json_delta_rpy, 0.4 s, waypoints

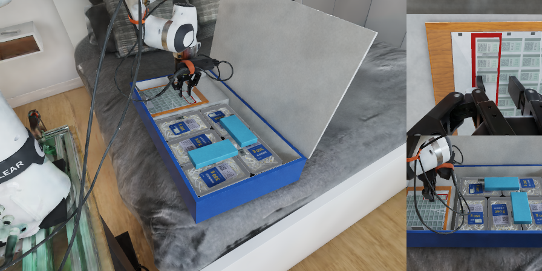R 473 469 105, -13 7 -99, -99 -3 13, 36. Camera 216 -453 682, 24 72 -65, 91 -40 -11

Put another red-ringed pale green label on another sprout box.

{"arm": {"position": {"x": 9.6, "y": -3.0, "z": 8.0}, "rotation": {"roll": -1.2, "pitch": -0.4, "yaw": 1.8}, "grip": 0.41}}
